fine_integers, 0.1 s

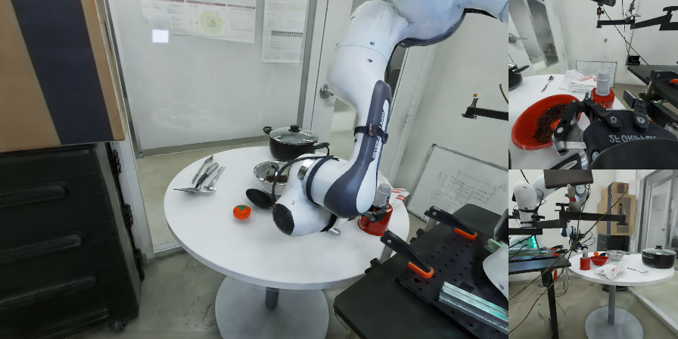R 335 -63 121, -1 -98 -19, -100 1 -1, 69. Camera 33 550 506, 74 -50 -45, -55 -83 3
33538,-6340,12090,13356,-13593,11088,6926

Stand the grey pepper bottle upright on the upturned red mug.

33957,-4497,15881,13144,-13489,11024,7007
